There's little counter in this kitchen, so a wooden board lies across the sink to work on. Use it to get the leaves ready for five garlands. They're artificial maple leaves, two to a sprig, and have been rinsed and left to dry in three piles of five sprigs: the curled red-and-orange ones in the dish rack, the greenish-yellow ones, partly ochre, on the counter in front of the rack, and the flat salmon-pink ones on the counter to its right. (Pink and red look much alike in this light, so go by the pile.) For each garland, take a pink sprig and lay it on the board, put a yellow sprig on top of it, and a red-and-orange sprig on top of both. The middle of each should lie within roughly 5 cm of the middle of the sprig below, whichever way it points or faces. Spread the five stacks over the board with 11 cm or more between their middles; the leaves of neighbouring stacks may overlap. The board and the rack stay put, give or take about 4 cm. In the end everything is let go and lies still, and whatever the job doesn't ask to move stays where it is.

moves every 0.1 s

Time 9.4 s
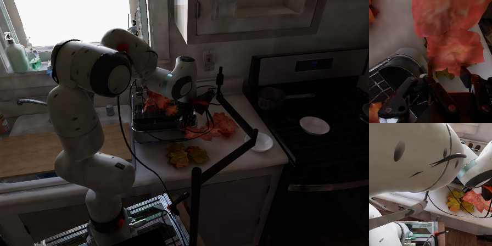C538 R500699491501600501465501407051e441577403

R409479474500468499490
R407479478499467500490
R407480481499467500490
R408482484498466500490
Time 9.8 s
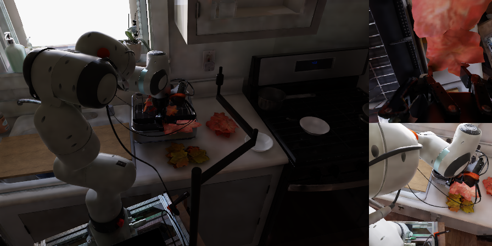C538 R474693489503600499495499400051e435576388

R409483486498466500490
R409485488497465501490
R410487489496465501490
R411490490496465502490
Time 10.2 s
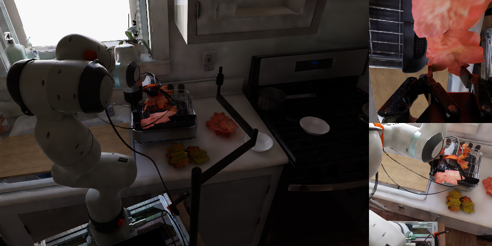C538 R447688489506600496528494404051e433577380

R411492492495466503490
R411493493495467505490
R411493494494467505490
R412497494494467506490
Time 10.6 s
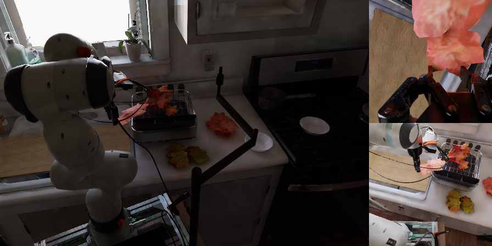C538 R420685488508599494558491419051e433577381

R413500493493467506490
R414505491492468506490
R415508489491469506490
R416511486491469507490
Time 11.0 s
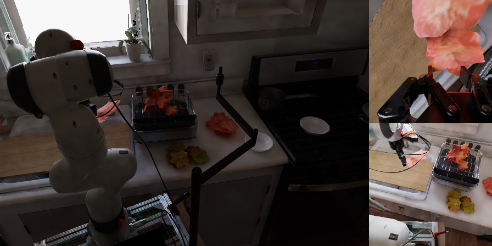C538 R395685486508599492580488441051e431576387

R417513483491469508490
R418516479492469508490
R419518476492469509490
R420522473493469510490
